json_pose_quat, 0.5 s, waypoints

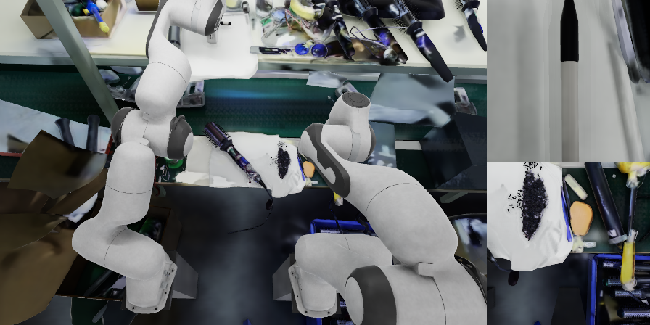R 332 -307 317, 0 1 -100, 0 -100 -1, 78. L 820 90 477, 53 2 -85, 84 -9 53, 8. Camera -151 -27 1119, 49 0 -87, 2 -100 2
{"right": {"position": [0.332, -0.307, 0.317], "rotation": [0.003, -1.000, -0.001, 0.002], "gripper": 0.078}, "left": {"position": [0.820, 0.090, 0.477], "rotation": [0.179, 0.708, 0.650, 0.210], "gripper": 0.008}}

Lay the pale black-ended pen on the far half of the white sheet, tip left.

{"left": {"gripper": 0.023}}
